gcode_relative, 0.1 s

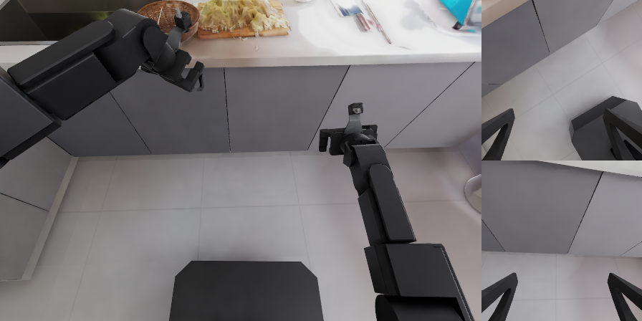R 614 -269 -27, 85 -6 -53, 1 -99 14, 99. L 660 169 119, 39 -23 -89, -51 -86 0, 99. Base. Camera 219 25 483, 50 0 -87, 1 -100 0

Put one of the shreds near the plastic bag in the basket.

T2 G91 G1 X-0.3 Y3.6 Z-0.5 A0.2 B0.1 C0.2 S98.9
